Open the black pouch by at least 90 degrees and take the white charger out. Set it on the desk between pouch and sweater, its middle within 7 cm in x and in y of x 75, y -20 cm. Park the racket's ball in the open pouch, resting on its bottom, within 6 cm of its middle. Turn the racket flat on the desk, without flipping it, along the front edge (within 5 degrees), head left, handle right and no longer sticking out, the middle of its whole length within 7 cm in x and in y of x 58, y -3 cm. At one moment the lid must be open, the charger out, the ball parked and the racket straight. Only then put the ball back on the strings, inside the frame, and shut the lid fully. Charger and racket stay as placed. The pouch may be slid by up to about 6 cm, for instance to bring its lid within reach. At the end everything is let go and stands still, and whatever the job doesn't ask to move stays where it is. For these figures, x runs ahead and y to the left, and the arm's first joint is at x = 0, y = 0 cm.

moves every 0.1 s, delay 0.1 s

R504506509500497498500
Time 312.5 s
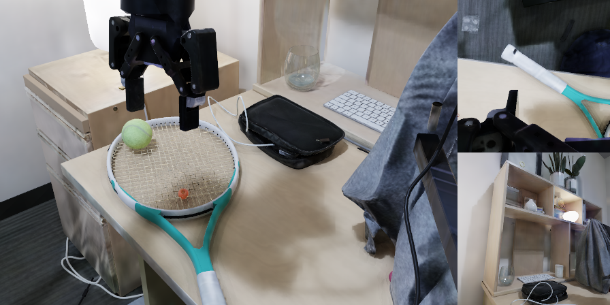C534 R480570366498598478427513567088e397474300

R508511519501493496500
R516522537501486492494
R522531549501480489494
R526539560500475487492
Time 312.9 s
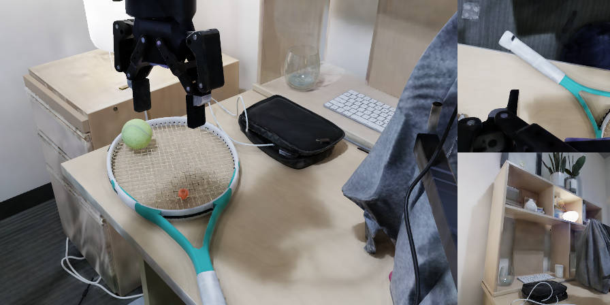C534 R483573372504598481424515563084e399474303

R529544566500473486500
R531545568501471485494
R532543568501471485500
R533541568501471485494
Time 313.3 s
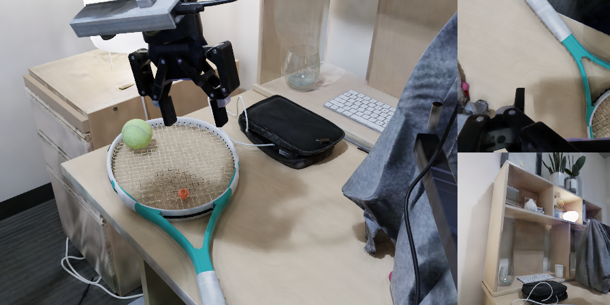C534 R491587394526596487412529538075e407476315

R533539569501471485500
R534538571501471484493
R534538572501471484500
R534539573502472484492
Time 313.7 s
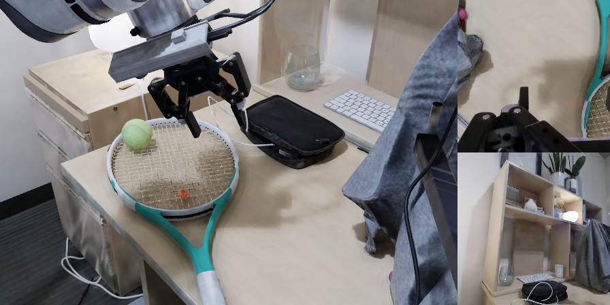C534 R498597410541591498410541514069e415480326

R535540574502472484500
R536540575503473484493
R537541577503473484500
R537542579503473484493
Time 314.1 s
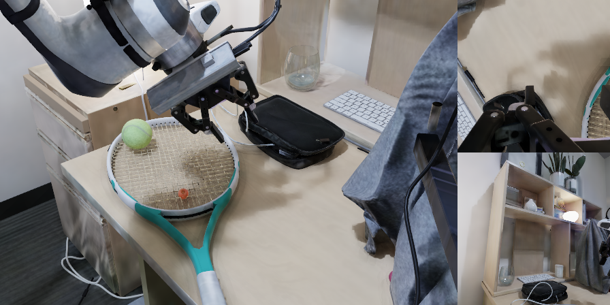C534 R505609429553584514417554489061e424489340

R538544582503472483500
R536543581503473484494
R535542580503474484500
R530535569503479487500
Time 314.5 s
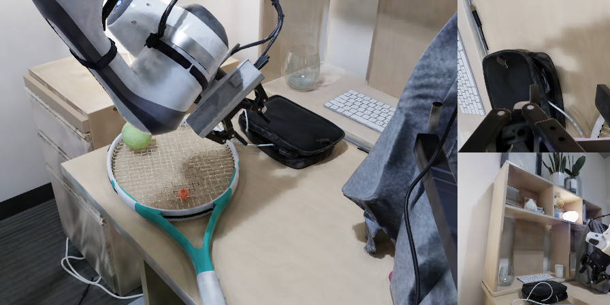C534 R514621448559575531432566469053e431504355

R525528559504483489500
R517516542503489493500
R512507529503493496500
R507500519502496498500
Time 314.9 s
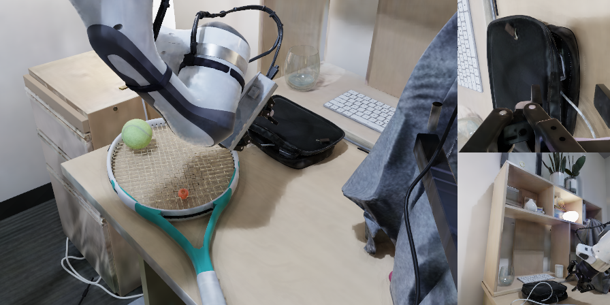C534 R519630462560569540444572460052e435519365

R505497512502497499500
R503496508502498499500
R503497506
R502498505
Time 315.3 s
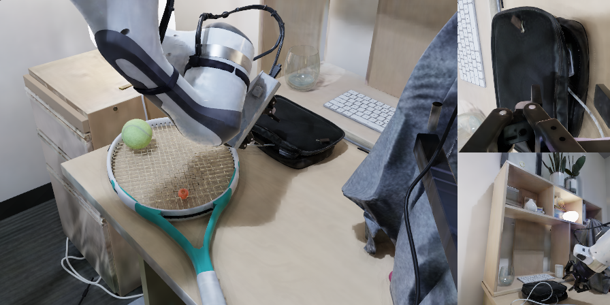C534 R521629465560568543445574460052e436522366

R501500504
R500501502
hold
hold
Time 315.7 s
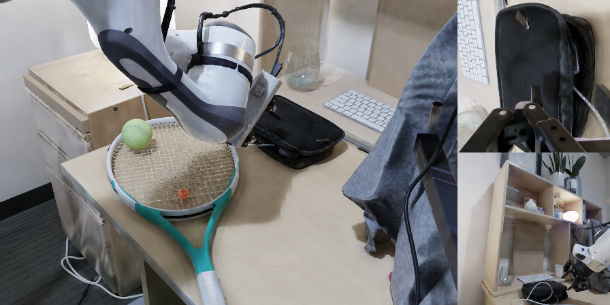C534 R521629466560567544446574460052e436522367

hold
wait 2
R504507505
R507513509
R510518512
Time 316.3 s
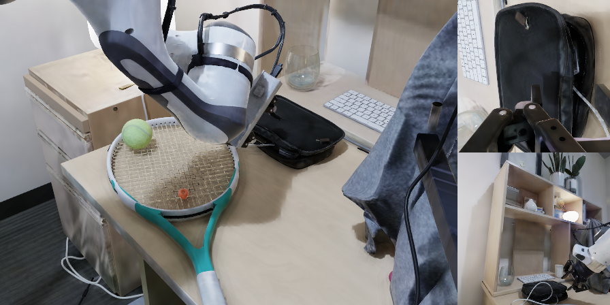C534 R521630466560567544446574461052e436524367

R510517510
R511517509
R511514509
R510511509
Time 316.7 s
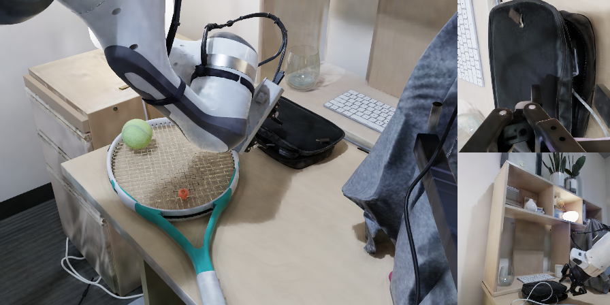C534 R523634469560567544446574461052e437529368

R509510508
R509509507
R509509507
R509509507
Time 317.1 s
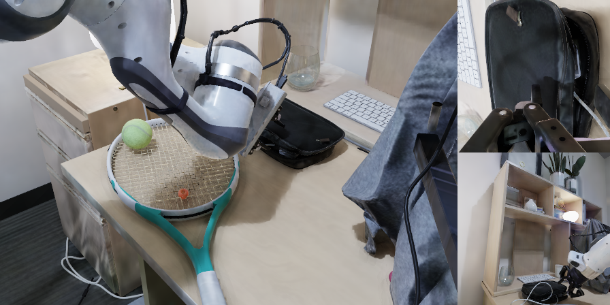C534 R524637470560567544446574461052e439532369

R508508505
R507506503
R506504501
R506502501
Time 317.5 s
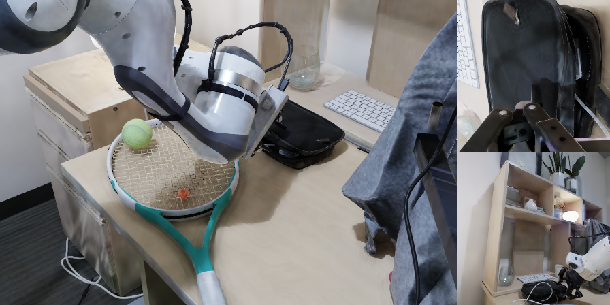C534 R525639472559567545446574460052e440535369

R505501500
R505501500
R503501499
hold
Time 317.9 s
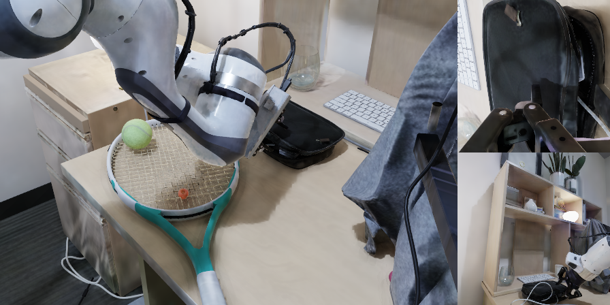C534 R526639472560567544445574461052e441535368

hold
hold
hold
hold
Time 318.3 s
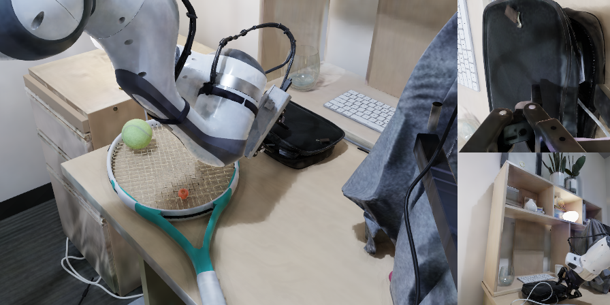C534 R526639472560567544446574460052e441535368

hold
R503500502
R506501504
R509502506
R510503508
R511504508
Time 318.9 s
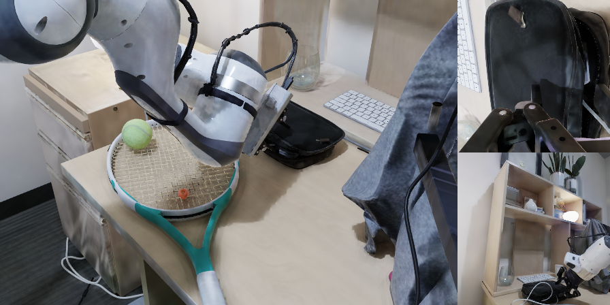C534 R528639473560567543446574460052e442536368

R512504509
R512504509
R512504509
R509503508
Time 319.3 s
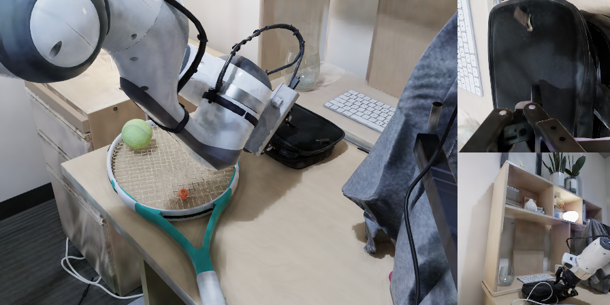C534 R531640475560568543445574460052e445540367

R505502506
R504491505
R503481505
R506470507
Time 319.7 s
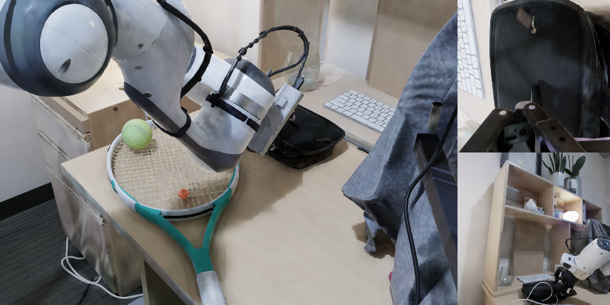C534 R532640476560568543445574460052e446542366

R508461507
R510456507
R511454507
R511459507
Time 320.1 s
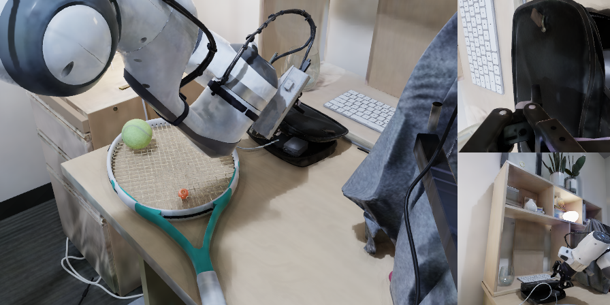C534 R536629479560567544446574461052e448539364

R511464507
R506477504499499500460
R502487502499499500460
R499494500499500500460
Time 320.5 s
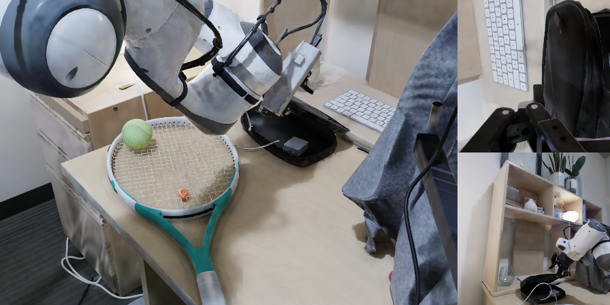C534 R539621481560567544446574461040e450537362

R497497500499500500460
R497497500499500500469
R497497500499500500478
R497496500499500500487
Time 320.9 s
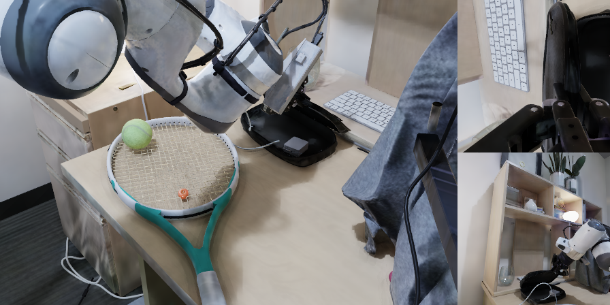C534 R539621481560567544446574460012e450537362

R497496500500500500488
R497496500500500500488
R498496500
R498496500
R498497499
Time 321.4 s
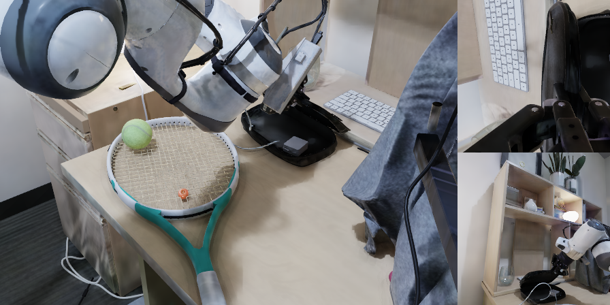C534 R539621481560567544446574460012e450536362

R498498499
R498500499
R499501499
R500501499
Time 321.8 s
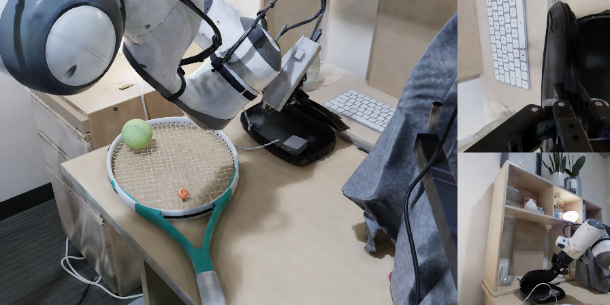C534 R539620481560567544446574460012e450536362

R500502499
R501501499
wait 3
R502499498499500502490
R502498496498500503490
R502497493495500506490
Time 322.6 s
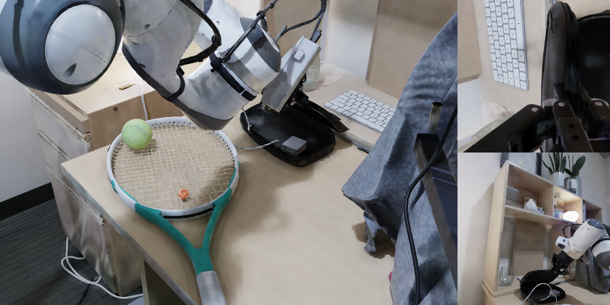C534 R539620480559568543445573460012e450535361

R501495491494499509490
R501493489493498511490
R501492488492498511490
R501492487492498511490
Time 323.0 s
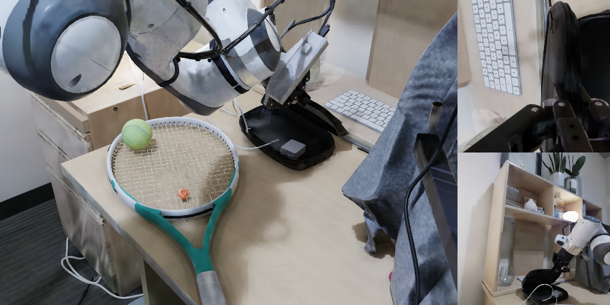C534 R539619478553576537438565456012e452534359

R501492487492498512490
R501493488492498512490
R503493488493498511490
R505495491494498509490
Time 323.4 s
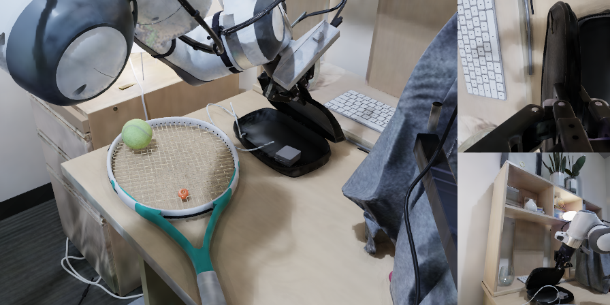C534 R538617474545584531432555451012e454532356

R507496493496498508490
R508498497498498505520
R509499500500499503520
R510500502501499502520
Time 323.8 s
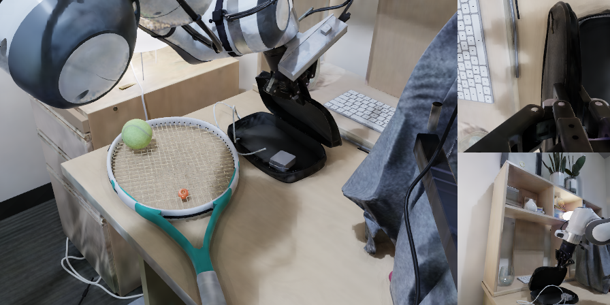C534 R538615472539588526429547448021e454531355

R509501502501499501511
R509502502
R509502502
R509502502
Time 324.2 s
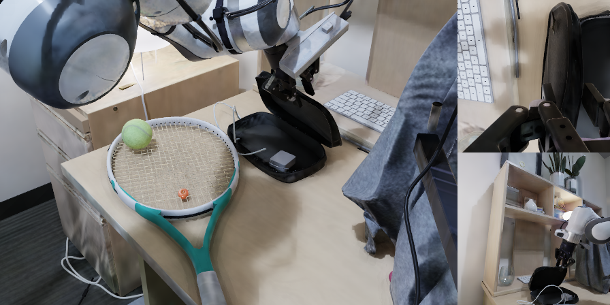C534 R538615471538589526429546447032e454531355

R508503502
R505502503
R502501503
R499500503
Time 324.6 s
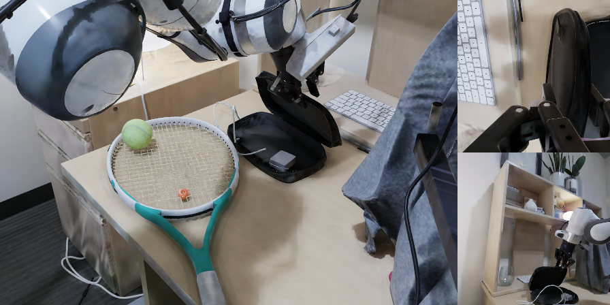C534 R540616472538589527429546448032e456533355

R498499501
R500497501501500497506
R502496502503500495506
R509493507506500491511
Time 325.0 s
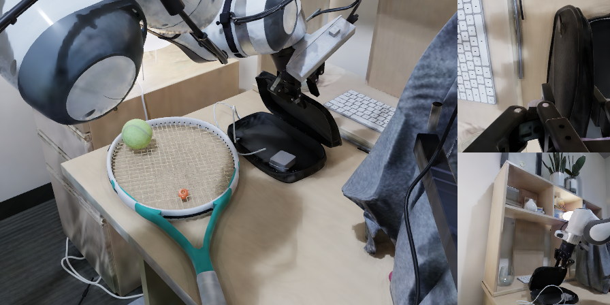C534 R540616472537588528429547448036e456534355

R516490510509500487506
R521490513510501485508
R522491514510501485500
R519493513508501487500
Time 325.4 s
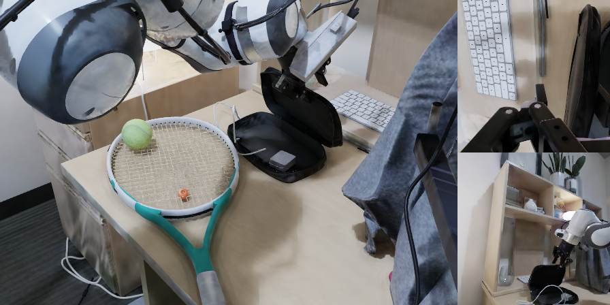C534 R545613476547581535435559452049e455536356

R518494513508501488500
R517494513508501489500
R516495512508501490500
R514496511507501491500
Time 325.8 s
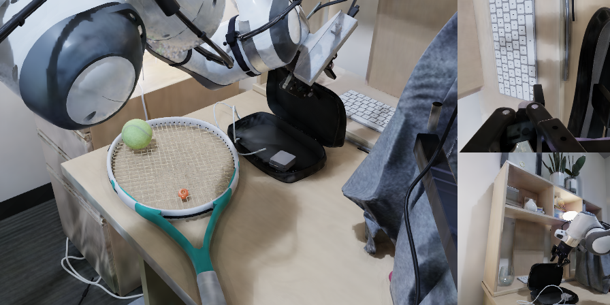C534 R550611479554574539441567455048e455539358

R512496510506501492500
R511496509506500493500
R510496509506500493500
R511497509507500493500
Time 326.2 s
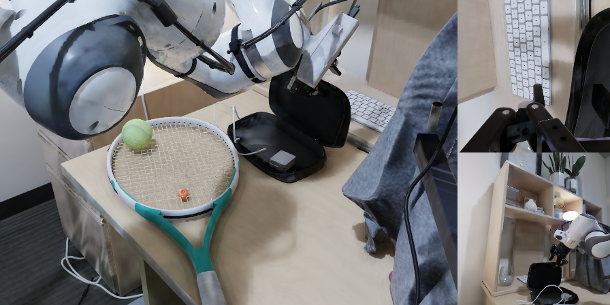C534 R552611481557571542444571457048e454542359

R509498507506500494500
R506499505505500495500
R504499504504501496500
R502498503503501497500
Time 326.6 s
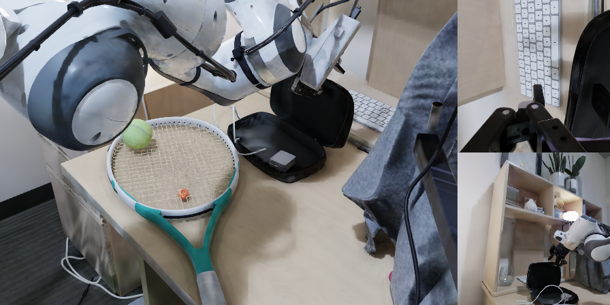C534 R554610482559567544446574459048e454546360

R501497502503500497500
R501498502503500497500
hold
hold
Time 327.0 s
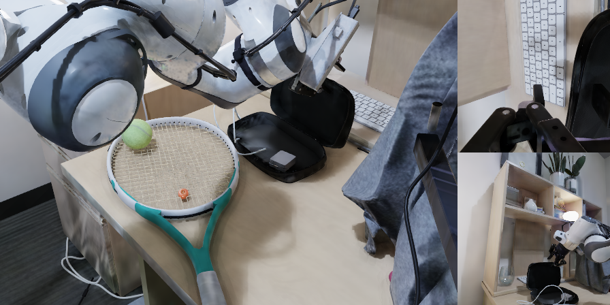C534 R555610483561565545448576461048e454546360

hold
hold
hold
hold
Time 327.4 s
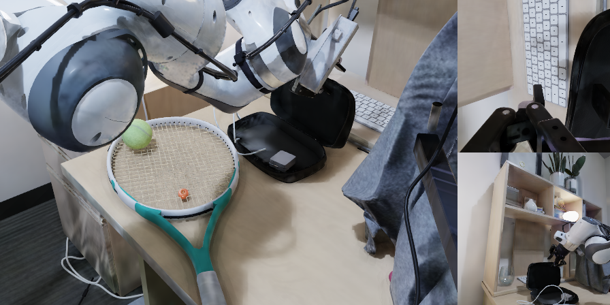C534 R555610483562564546448577462048e454547360

R493493494
R486485489
R475481479499504504500
R466478470499507507500
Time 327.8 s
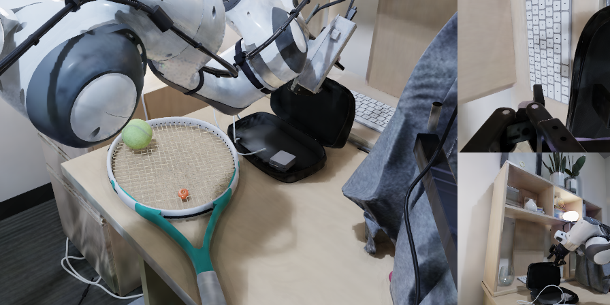C534 R554609483562563547449578463048e454544360

R464489465499514513500
R464502463500519518500
R466516462500523521500
R467524464500525523500
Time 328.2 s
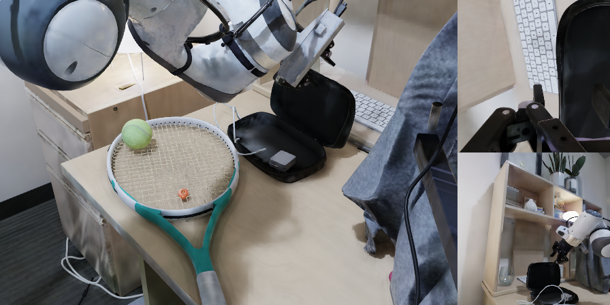C534 R546606478561568541435572476048e451531359

R467527467501526524500
R467526469501526524500
R467525471502526524500
R466524472502525524500
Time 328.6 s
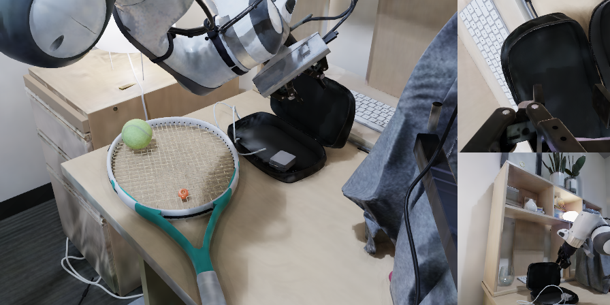C534 R540614471554579529418557498048e449526358

R467523474502525524500
R469523475502525525500
R474524479502525525500
R479524484503524525500
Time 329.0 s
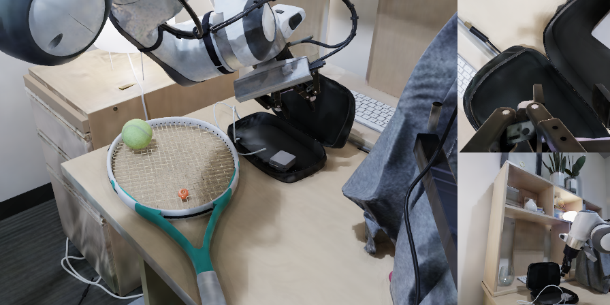C534 R535621466544587522411540520048e449526358

R484526490503524525500
R488528496504524524500
R490528501504523523500
R491528504505522523500
